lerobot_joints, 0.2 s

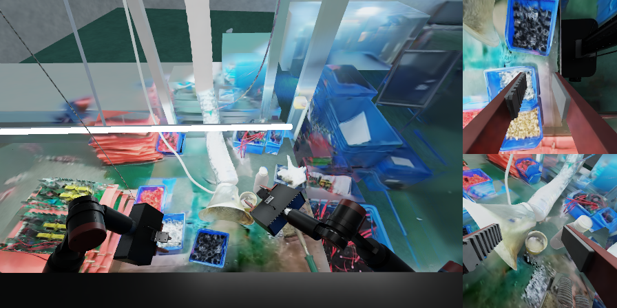R joints 118 -71 -136 -114 17 67 10, 416 -86 217, 66 45 -60, 66 -73 17, 70. L joints -82 -87 136 -139 -10 118 41, 269 208 170, -1 -31 -95, -100 3 -1, 30. Torso joints 661. Base. Camera 109 -3 817, 64 0 -77, 0 -100 0
{"right_j1.pos": 118.1, "right_j2.pos": -70.6, "right_j3.pos": -136.2, "right_j4.pos": -113.9, "right_j5.pos": 17.3, "right_j6.pos": 66.6, "right_j7.pos": 10.2, "right_grip.pos": 100, "left_j1.pos": -81.7, "left_j2.pos": -87.4, "left_j3.pos": 136.2, "left_j4.pos": -139.5, "left_j5.pos": -9.9, "left_j6.pos": 118.5, "left_j7.pos": 40.6, "left_grip.pos": 43, "t1.pos": 661.0, "forward.pos": 0.0, "left.pos": 0.0, "turn_left.pos": 0.0}

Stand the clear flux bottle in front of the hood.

{"right_j1.pos": 117.4, "right_j2.pos": -69.8, "right_j3.pos": -136.7, "right_j4.pos": -109.6, "right_j5.pos": 13.5, "right_j6.pos": 60.5, "right_j7.pos": 16.4, "right_grip.pos": 100, "left_j1.pos": -81.7, "left_j2.pos": -87.4, "left_j3.pos": 136.2, "left_j4.pos": -139.5, "left_j5.pos": -9.9, "left_j6.pos": 118.5, "left_j7.pos": 40.6, "left_grip.pos": 44, "t1.pos": 661.0, "forward.pos": 0.0, "left.pos": 0.1, "turn_left.pos": 0.0}
